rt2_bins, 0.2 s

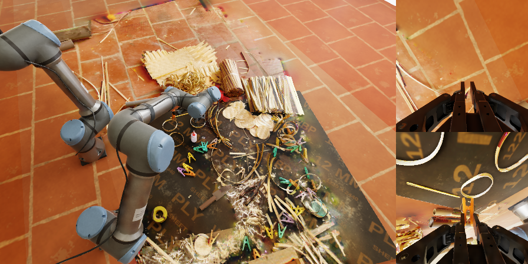R 517 202 86, -56 45 -70, -80 -52 30, 17. L -183 812 278, 0 0 -100, -86 50 0, 12. Camera 311 -507 1051, 23 47 -85, 89 -45 0

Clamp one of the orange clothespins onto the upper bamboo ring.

0 130 130 126 131 132 126 254 128 128 128 128 128 128 222
